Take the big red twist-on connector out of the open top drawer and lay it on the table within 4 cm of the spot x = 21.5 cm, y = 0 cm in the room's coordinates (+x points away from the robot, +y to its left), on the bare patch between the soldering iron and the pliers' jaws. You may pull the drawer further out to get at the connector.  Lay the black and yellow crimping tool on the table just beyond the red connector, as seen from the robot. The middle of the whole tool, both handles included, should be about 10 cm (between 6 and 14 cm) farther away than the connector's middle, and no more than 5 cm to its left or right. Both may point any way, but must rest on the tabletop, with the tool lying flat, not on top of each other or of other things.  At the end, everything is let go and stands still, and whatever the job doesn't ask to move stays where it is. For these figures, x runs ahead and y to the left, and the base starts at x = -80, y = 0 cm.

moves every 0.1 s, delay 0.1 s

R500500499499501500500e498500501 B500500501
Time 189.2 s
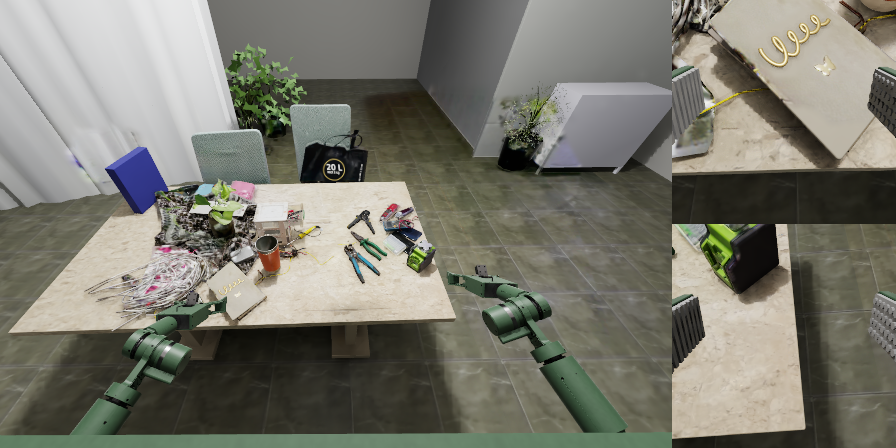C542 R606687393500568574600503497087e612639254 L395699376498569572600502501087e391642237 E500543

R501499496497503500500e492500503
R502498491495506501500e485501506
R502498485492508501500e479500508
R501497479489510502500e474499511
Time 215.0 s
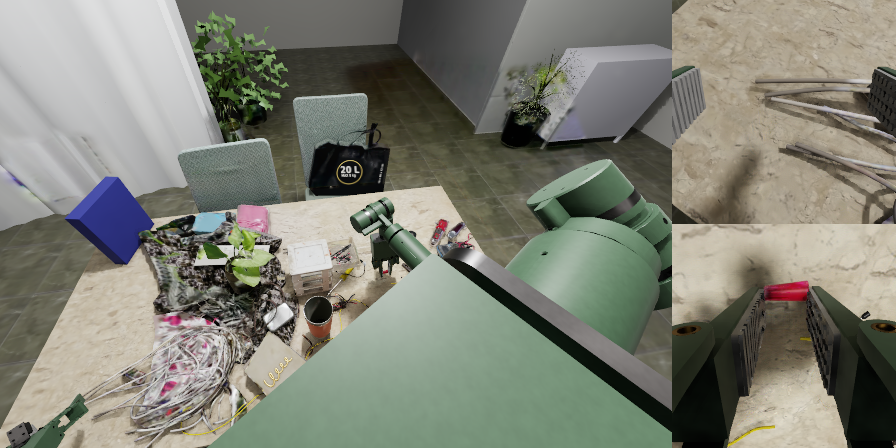C548 R548723390513599499598488518024e565638321 L331699279452569554577502564087e416641169 E460549

R500507500
R500507499e515500507
R500505499e518500508
R504503501
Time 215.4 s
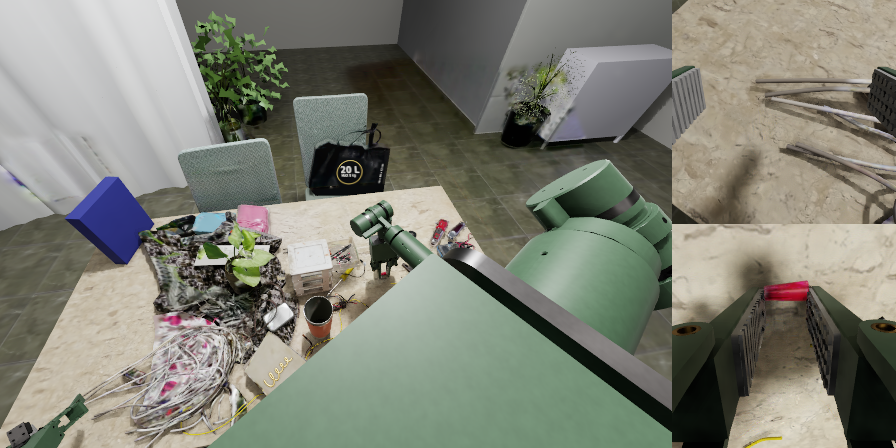C548 R547726389512599499598488518024e568638322 L331699279452569554577502564087e416641169 E460549

R501502500
R500501500
R500501500500501500523e508499504
R500501500500501500523e508500504
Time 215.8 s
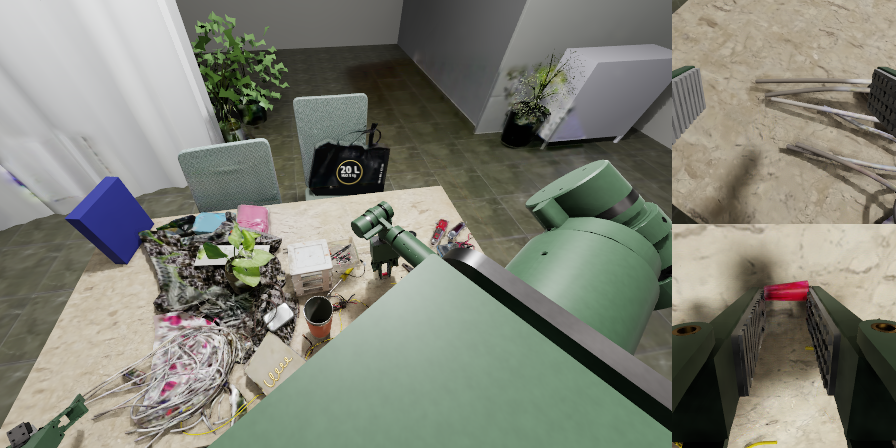C548 R547727389513599499598488518026e569638323 L331699279452569554577502564087e416641169 E460549

R502500500500500500518
R500500500500500500505
hold
hold
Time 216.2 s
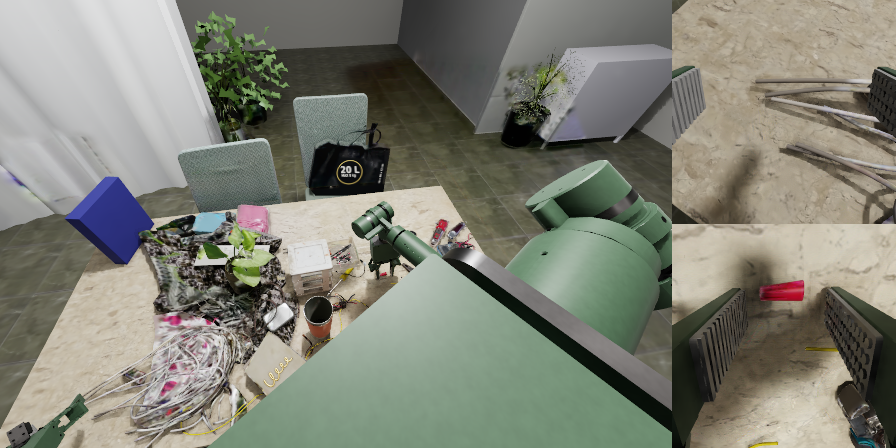C548 R548727390513599499598488517045e571638323 L331699279452569554577502564087e416641169 E460549

hold
R500494500
R500489500
R500488500
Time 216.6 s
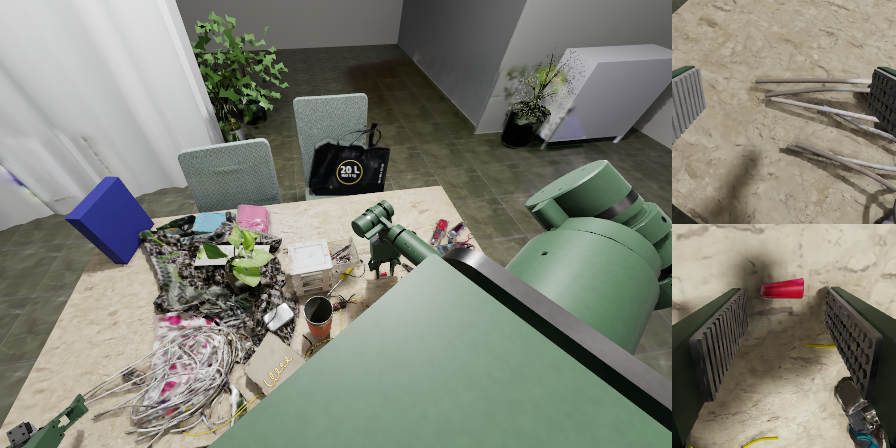C548 R548725389513599499598488517045e571638324 L331699279452569554577502564087e416641169 E460549

R500488500e509499505
R500488500e511499507
R501488501
R500493501
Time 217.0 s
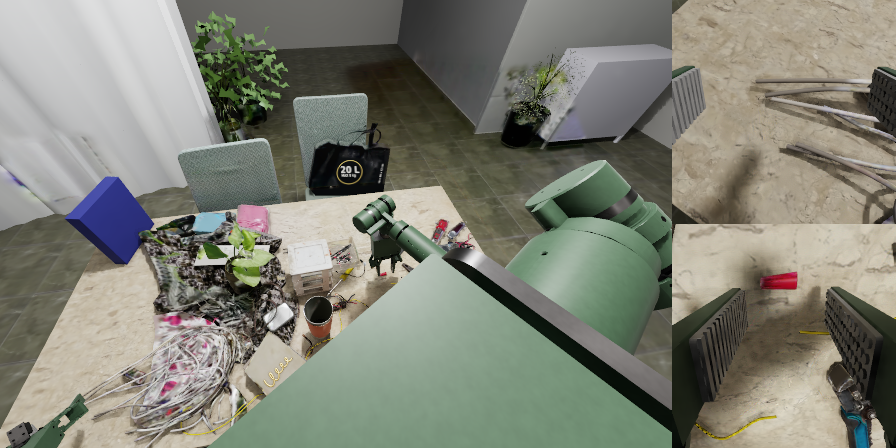C548 R548720389513599499598488517045e574638325 L331699279452569554577502564087e416641169 E460549

hold
hold
hold
R505499508501504500500e501499503
R518497529505517501500e503497511
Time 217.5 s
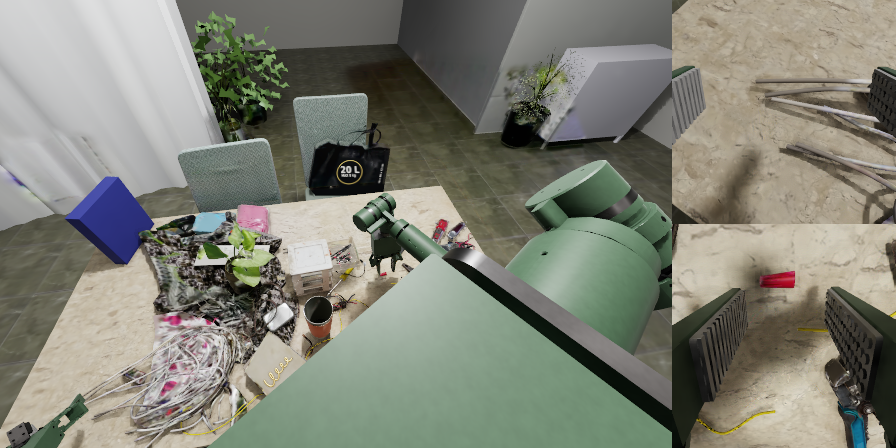C548 R548718390513599499598488516045e574637326 L331699279452569554577502564087e416641169 E460549

R532494551509531503500e505495518
R542491561510538504500e505493523
R544490558510538504500e506492523
R537490547509532505500e506493519
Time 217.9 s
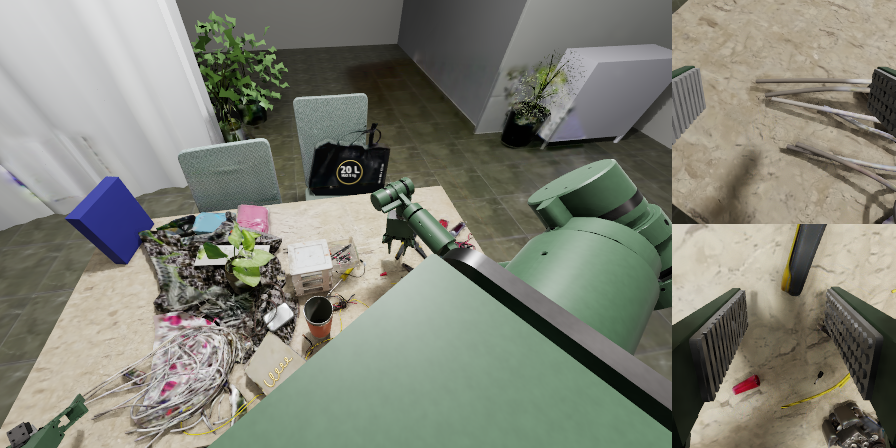C548 R563715412510599507594493467045e576635333 L331699279452569554577502564087e416641169 E460549

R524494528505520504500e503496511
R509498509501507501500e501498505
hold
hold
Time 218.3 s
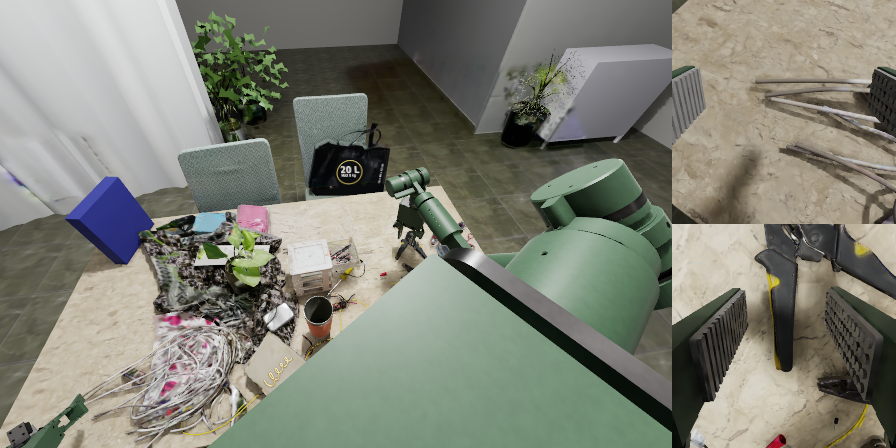C548 R572713422508599511583500444045e577633338 L331699279452569554577502564087e416641169 E460549

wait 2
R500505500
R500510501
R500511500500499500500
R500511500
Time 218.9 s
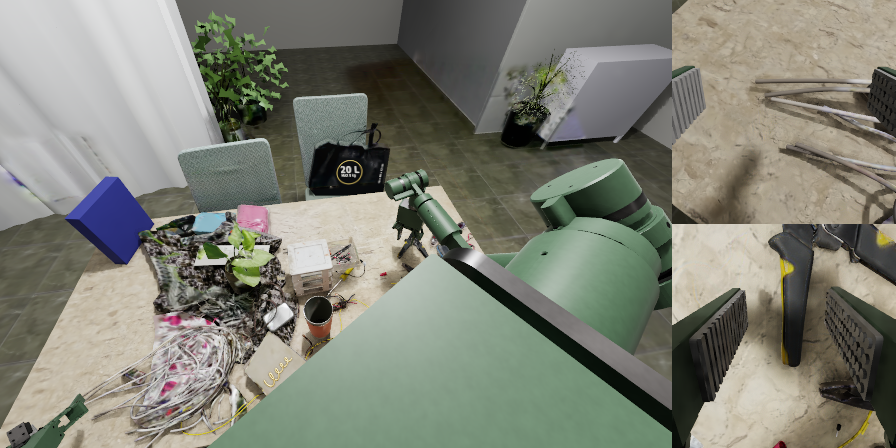C548 R572716422508599512583500445045e577633338 L331699279452569554577502564087e416641169 E460549

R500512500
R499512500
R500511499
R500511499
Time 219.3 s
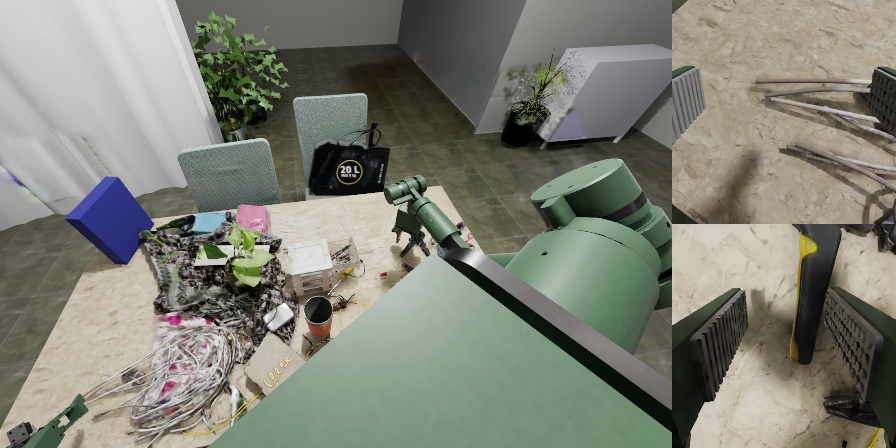C548 R571721422508599512584500445045e577633338 L331699279452569554577502564087e416641169 E460549

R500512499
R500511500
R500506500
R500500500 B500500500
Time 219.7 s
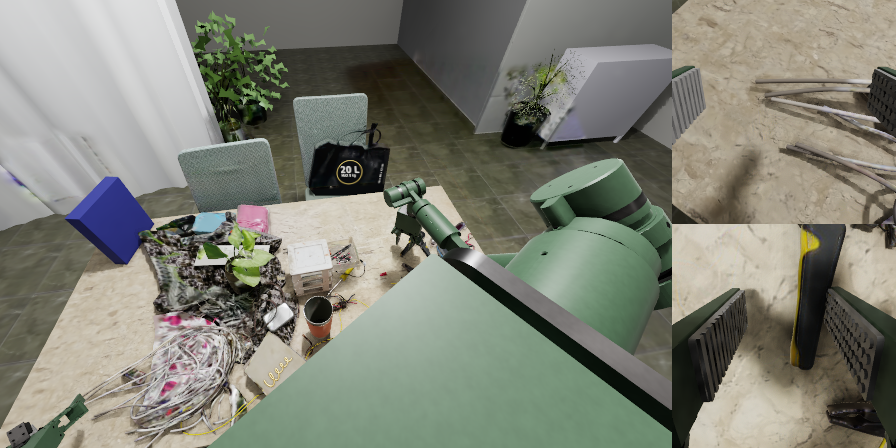C548 R572723423508599512583500445046e577633338 L331699279452569554577502564087e416641169 E460549

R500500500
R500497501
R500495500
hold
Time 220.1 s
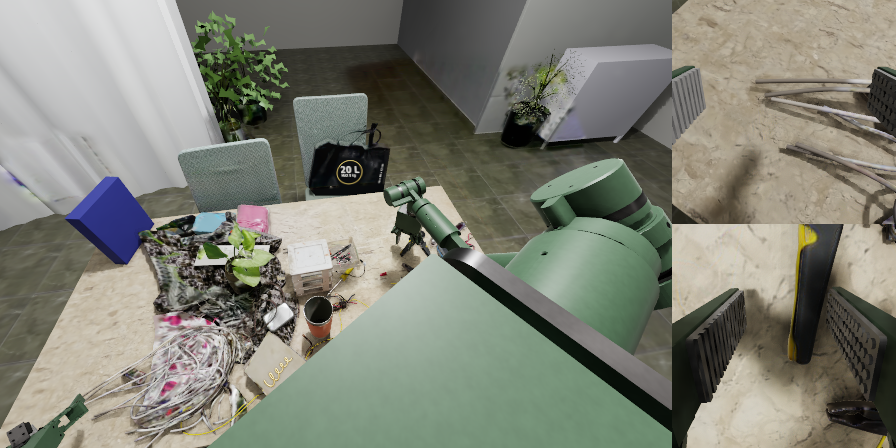C548 R572723423508599512583500445047e577633338 L331699279452569554577502564087e416641169 E460549

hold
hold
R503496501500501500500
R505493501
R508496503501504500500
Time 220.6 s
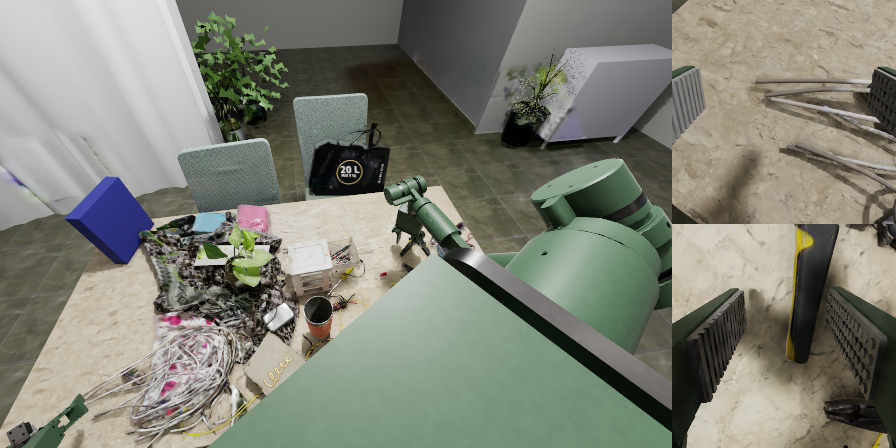C548 R572721423508599511583500444047e577633339 L331699279452569554577502564087e416641169 E460549

R511500505501507500500
R511501504500507500500
R511501504500506500500
R507505503500504500500
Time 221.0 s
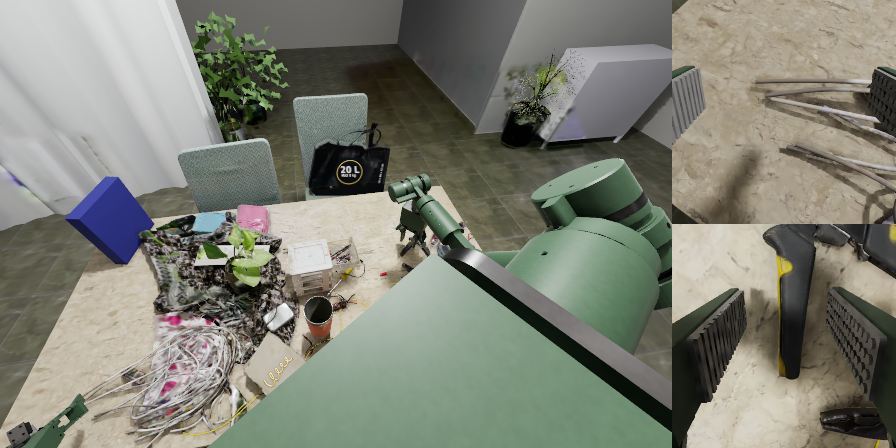C548 R577721424509599511578500437047e578633340 L331699279452569554577502564087e416641169 E460549

R504509502500502500500
R502510501
R500510500
R500507500
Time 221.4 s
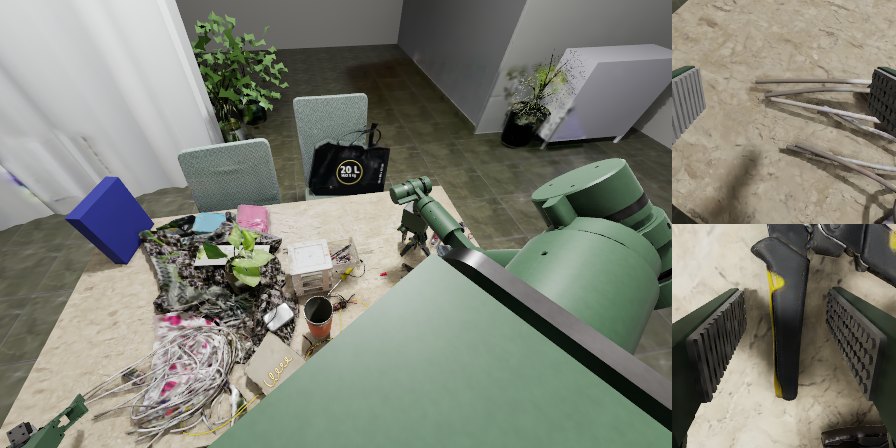C548 R578725425509599511576500435047e579632341 L331699279452569554577502564087e416641169 E460549

R500505500
R500503500500501500460
R500501499500501500460
R500500500500500500465
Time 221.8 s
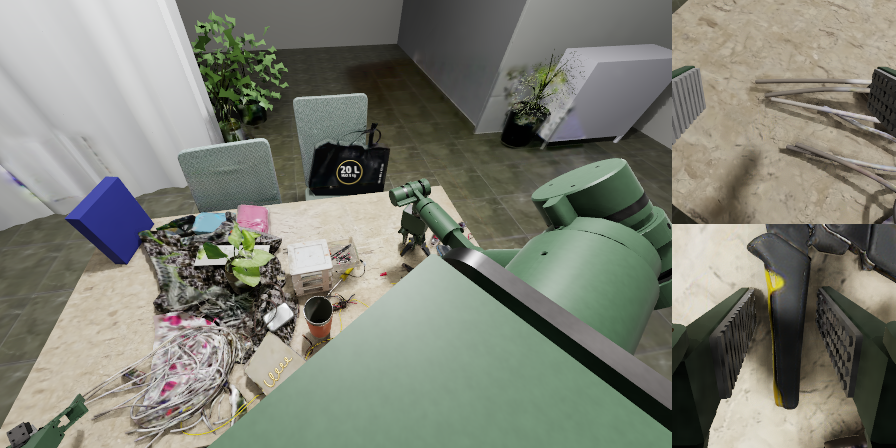C548 R578727425509599511576500435029e579632341 L331699279452569554577502564087e416641169 E460549

R500500500500500500478
R500500500500500500478
R500500500500500500478
R500495500
R500491500
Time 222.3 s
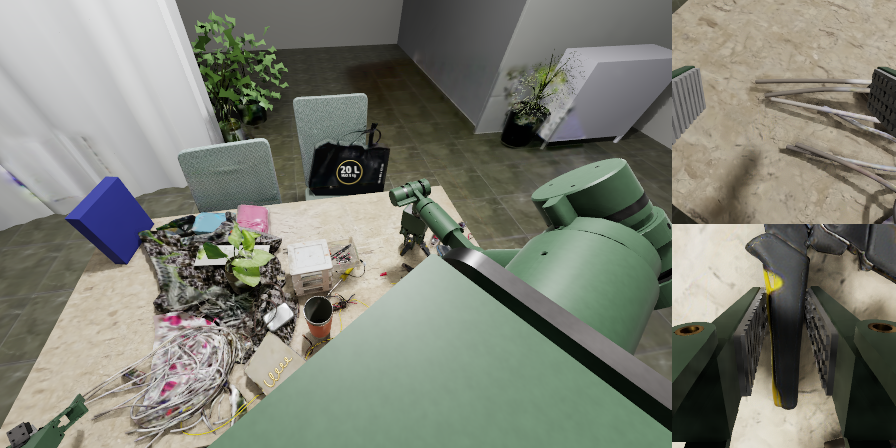C548 R578726425509599511575500434023e579632341 L331699279452569554577502564087e416641169 E460549

R500489500
R500489500
R500490501
R500489501
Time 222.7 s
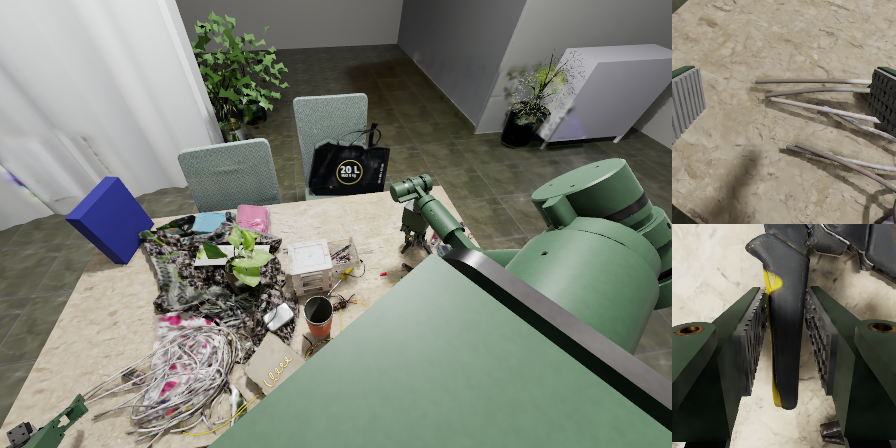C548 R578722425509599511575500434023e579632341 L331699279452569554577502564087e416641169 E460549

R500489500
R500489500
R500494501
hold
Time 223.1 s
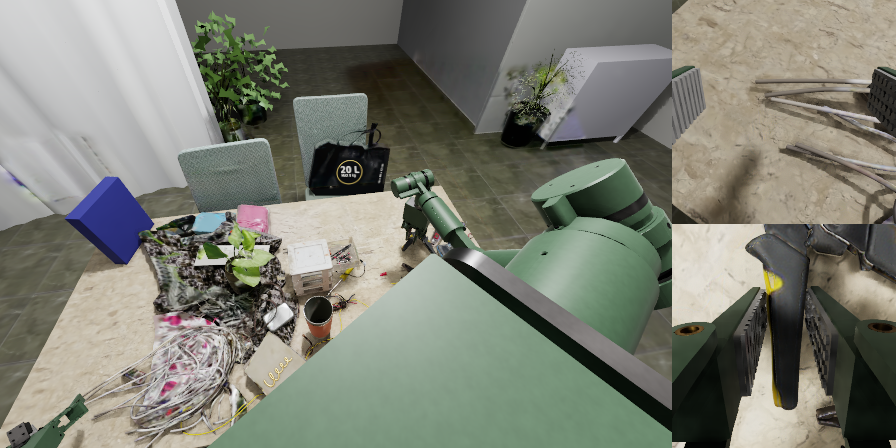C548 R578717425509599511575500434023e578632341 L331699279452569554577502564087e416641169 E460549

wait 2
R492502500500502500490e494500501
R471507500499506500490e480497505
R447511499499510501490e465492509
R432509499499512501490e456488510
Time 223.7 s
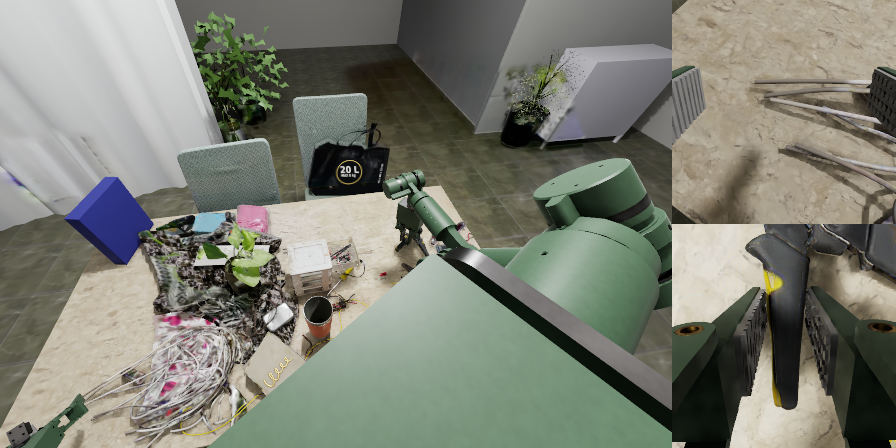C548 R570720425510599510570500429023e572631342 L331699279452569554577502564087e416641169 E460549

R429504499500511500490e455484511
R439498500501508500490e462484508
R461497499500504500490e476489505
R485498500e491495502
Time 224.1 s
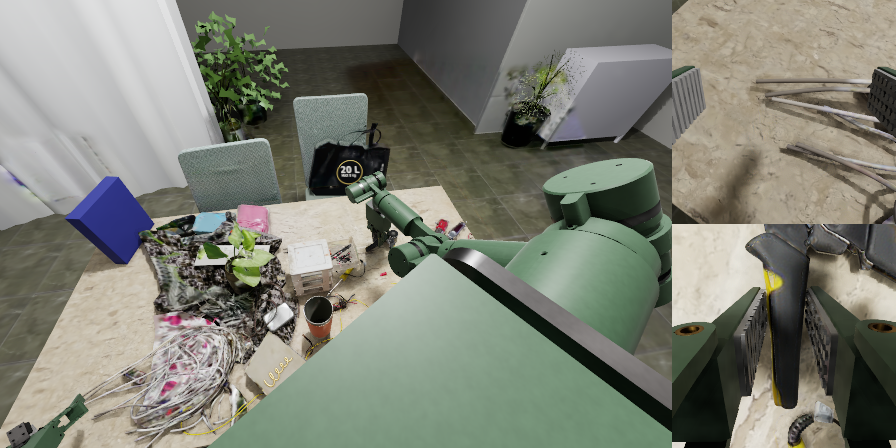C548 R543721424511599508559500420023e556625346 L331699279452569554576502564087e416641169 E460549

R498500500
hold
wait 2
R500505500
R500510500
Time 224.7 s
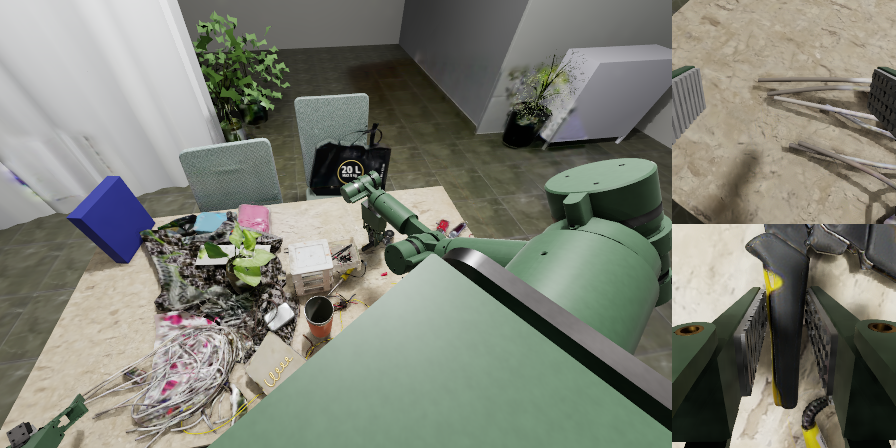C548 R541721424511599508559500419023e554624347 L331699279452569554577502564087e416641169 E460549

R500511500
R500510500
R501507500
R501504500
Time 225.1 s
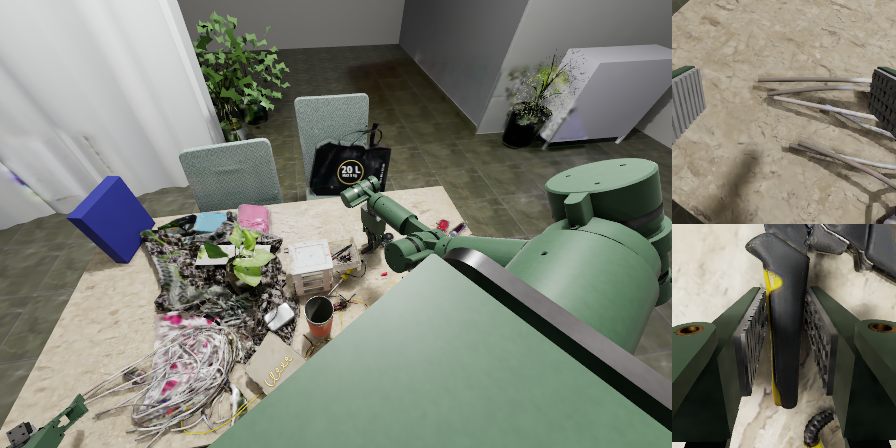C548 R541726424511599508559500419023e554624347 L331699279452569554576502564087e416641169 E460549

R500503500
R500503500
R500501500500500500522
R500500500500500500522
